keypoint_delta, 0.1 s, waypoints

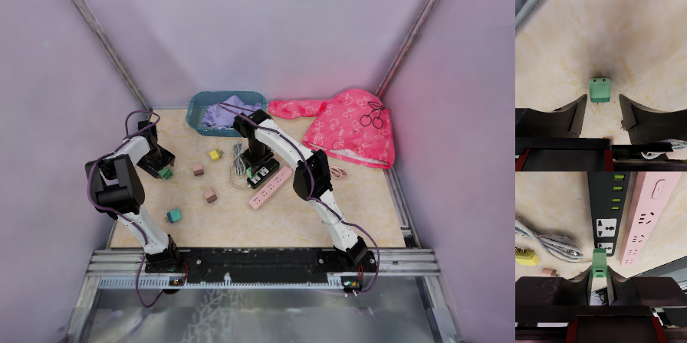R -48 770 439, 2 100 -4, 68 -4 -73, 27. L -427 820 475, -28 94 19, 53 -1 85, 65. Camera 856, -3 87 49, 100 3 0

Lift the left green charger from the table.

R501498499509500492490501513 L497512499502503499498500491
